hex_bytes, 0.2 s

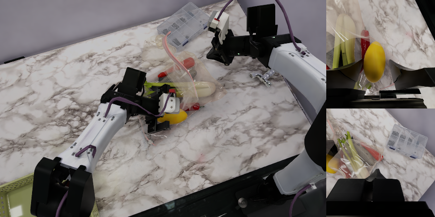R 151 608 402, -72 58 37, 43 -4 90, 0. L 10 693 215, 83 56 -1, -2 2 -100, 88. Camera 743, -1 95 33, 100 1 0

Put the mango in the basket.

800800800800800800FFF8008008007F88057F8001
